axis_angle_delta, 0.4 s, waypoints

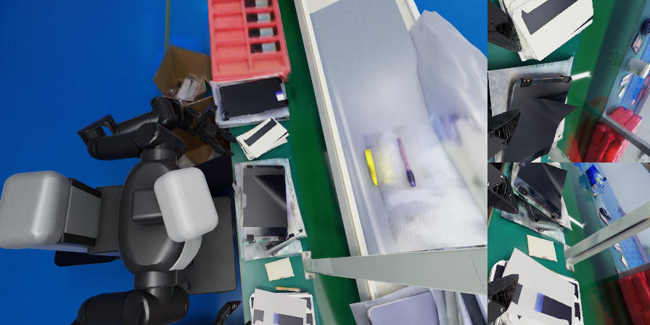R 219 -304 142, 72 53 -45, 33 -83 -44, 82. L 230 334 144, 77 -38 -51, -17 -90 41, 80. Camera 226 -150 1214, 3 36 -93, 100 -9 0

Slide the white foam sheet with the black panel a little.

right position: -3.0 11.9 -3.3; rotation: 0.92 0.40 0.05 23.7; gripper: 7.1
left position: -2.5 0.3 -3.4; rotation: -0.92 0.36 0.16 21.9; gripper: 6.7
